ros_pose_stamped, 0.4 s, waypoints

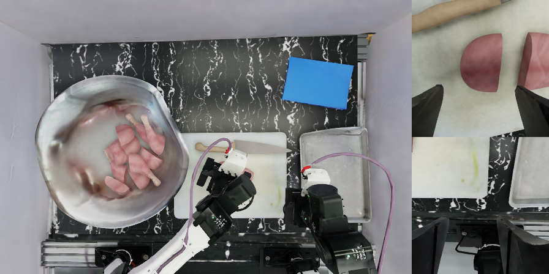R 235 -261 165, 15 0 -99, 1 -100 0, 60. L 307 -44 81, 38 -12 -92, -34 -94 -2, 87. Camera 455 0 852, -2 1 -100, 0 -100 -1
right_pose: {position: {x: 0.2353, y: -0.2613, z: 0.1654}, orientation: {x: -0.997, y: -0.004, z: -0.077, w: 0.000}}
right_gripper: {position: 0.0598}
left_pose: {position: {x: 0.3067, y: -0.0437, z: 0.0813}, orientation: {x: 0.964, y: -0.171, z: 0.202, w: 0.027}}
left_gripper: {position: 0.0871}

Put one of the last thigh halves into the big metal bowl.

right_pose: {position: {x: 0.2354, y: -0.2613, z: 0.1657}, orientation: {x: -0.997, y: -0.005, z: -0.077, w: 0.000}}
right_gripper: {position: 0.0603}
left_pose: {position: {x: 0.3097, y: -0.0452, z: 0.0279}, orientation: {x: 0.958, y: -0.199, z: 0.201, w: 0.040}}
left_gripper: {position: 0.0868}
